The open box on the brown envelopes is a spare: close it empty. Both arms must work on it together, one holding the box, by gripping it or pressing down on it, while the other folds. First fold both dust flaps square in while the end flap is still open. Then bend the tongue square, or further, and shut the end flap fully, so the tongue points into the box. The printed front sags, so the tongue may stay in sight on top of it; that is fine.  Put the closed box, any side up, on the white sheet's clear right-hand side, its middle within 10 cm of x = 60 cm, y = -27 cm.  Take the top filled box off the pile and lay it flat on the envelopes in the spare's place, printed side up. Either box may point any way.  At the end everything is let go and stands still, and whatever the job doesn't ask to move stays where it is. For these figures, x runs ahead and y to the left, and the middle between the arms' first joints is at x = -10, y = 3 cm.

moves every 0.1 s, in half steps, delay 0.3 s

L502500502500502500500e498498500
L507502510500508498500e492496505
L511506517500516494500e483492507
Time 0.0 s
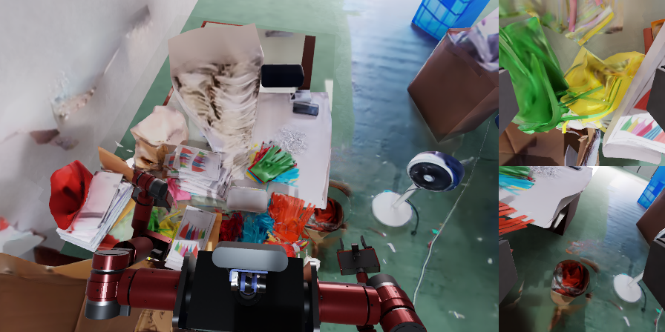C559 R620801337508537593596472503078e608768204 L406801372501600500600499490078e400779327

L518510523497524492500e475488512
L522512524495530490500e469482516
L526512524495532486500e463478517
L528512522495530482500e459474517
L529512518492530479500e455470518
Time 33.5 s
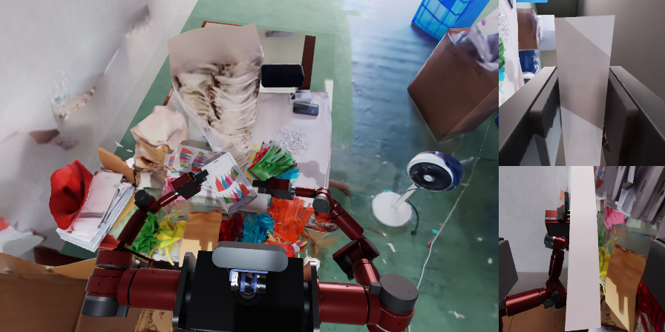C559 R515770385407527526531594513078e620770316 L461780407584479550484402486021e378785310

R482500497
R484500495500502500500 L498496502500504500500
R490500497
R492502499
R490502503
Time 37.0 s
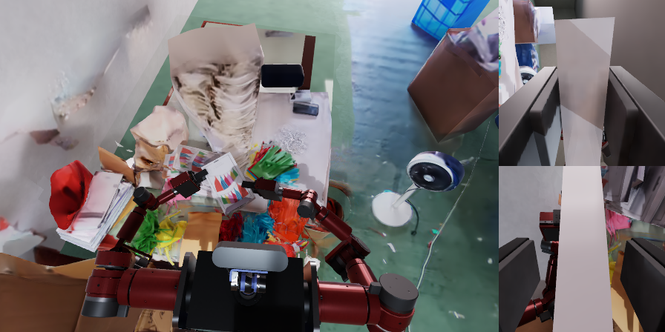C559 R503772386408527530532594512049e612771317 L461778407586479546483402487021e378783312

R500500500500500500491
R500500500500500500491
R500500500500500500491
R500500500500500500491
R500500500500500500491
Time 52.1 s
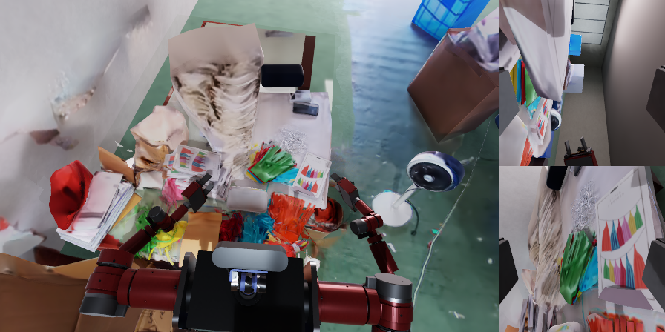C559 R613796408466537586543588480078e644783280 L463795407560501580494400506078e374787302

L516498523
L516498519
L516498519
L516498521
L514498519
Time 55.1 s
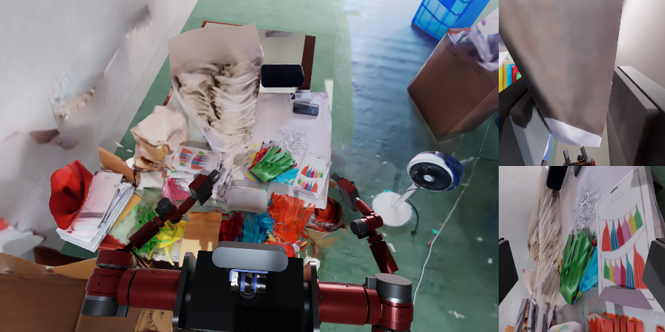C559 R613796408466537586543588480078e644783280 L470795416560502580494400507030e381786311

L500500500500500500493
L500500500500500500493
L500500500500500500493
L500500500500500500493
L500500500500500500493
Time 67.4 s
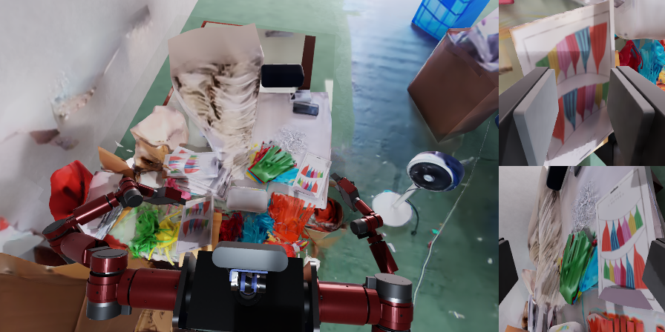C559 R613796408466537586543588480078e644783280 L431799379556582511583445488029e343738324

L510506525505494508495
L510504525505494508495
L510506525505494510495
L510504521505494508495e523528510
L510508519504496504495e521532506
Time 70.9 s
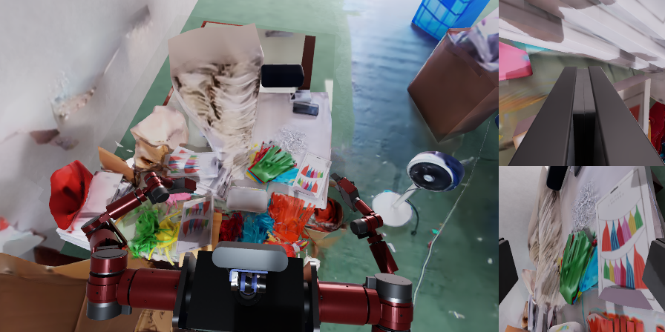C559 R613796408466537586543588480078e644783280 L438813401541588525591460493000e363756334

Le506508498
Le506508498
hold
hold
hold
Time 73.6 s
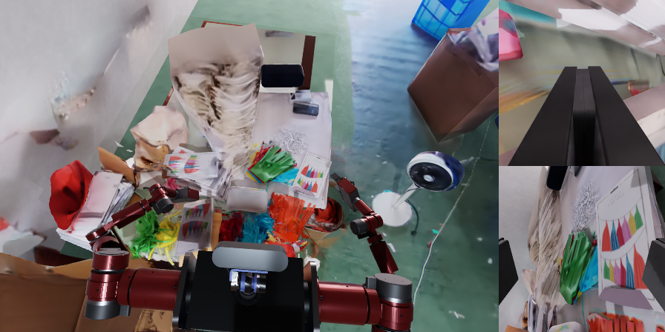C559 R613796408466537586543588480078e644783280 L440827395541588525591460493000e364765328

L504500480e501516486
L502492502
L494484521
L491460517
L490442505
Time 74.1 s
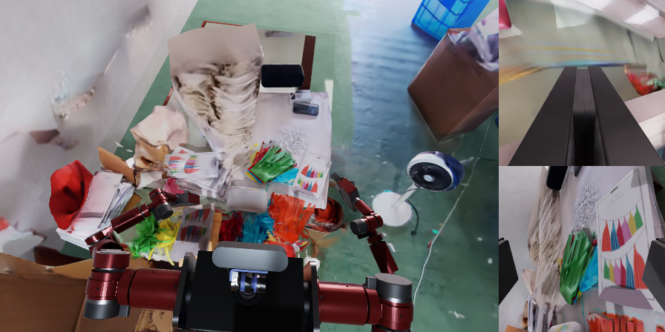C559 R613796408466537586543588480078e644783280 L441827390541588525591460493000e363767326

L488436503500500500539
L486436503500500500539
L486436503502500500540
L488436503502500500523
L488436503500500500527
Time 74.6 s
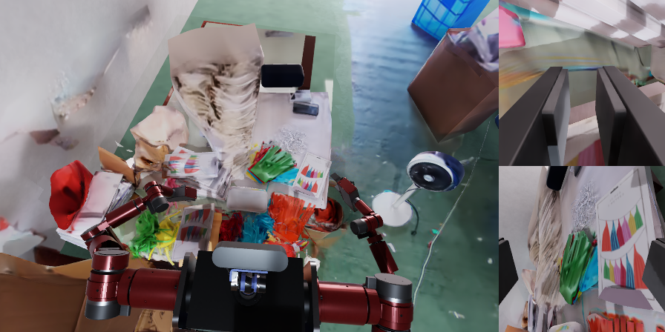C559 R613796408466537586543588480078e644783280 L438814392541588524591460493025e361761329

L488436503500500500521
L492462505502500500506
L496488504
hold
hold
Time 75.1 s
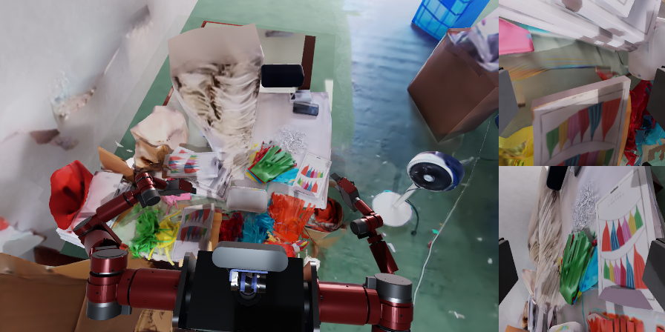C559 R613796408466537586543588480078e644783280 L435799392541588524591459493078e358753332

hold
hold
hold
hold
hold
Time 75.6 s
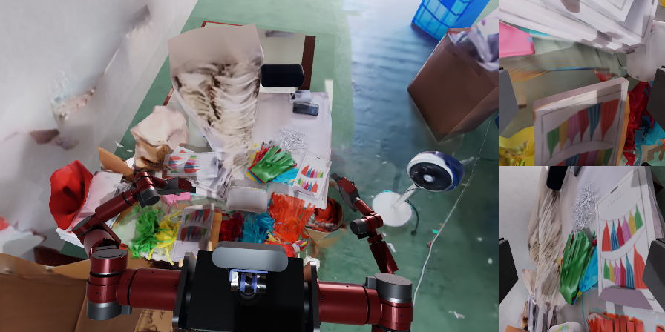C559 R613796408466537586543588480078e644783280 L435798393541588524591459493078e357752332

hold
hold
hold
hold
hold
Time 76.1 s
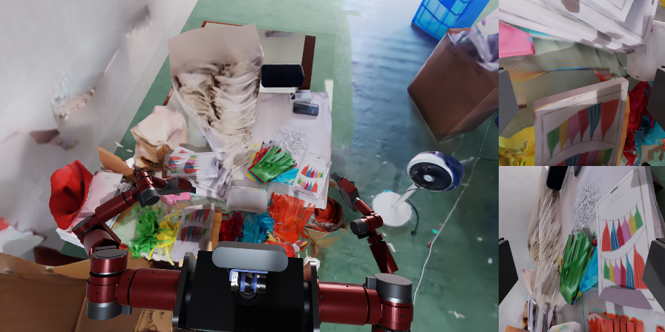C559 R613796408466537586543588480078e644783280 L435798393541588524591459493078e357752332

hold
hold
hold
hold
hold
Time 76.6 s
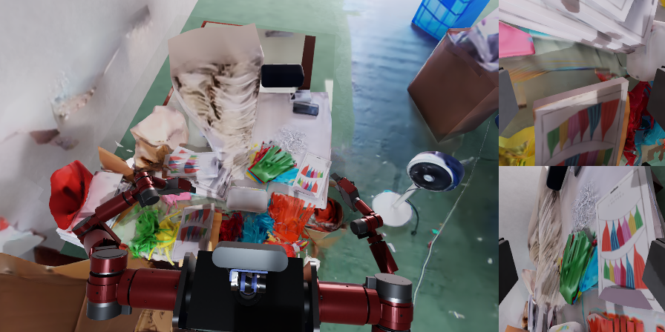C559 R613796408466537586543588480078e644783280 L435798393541588524591459493078e357752332

done
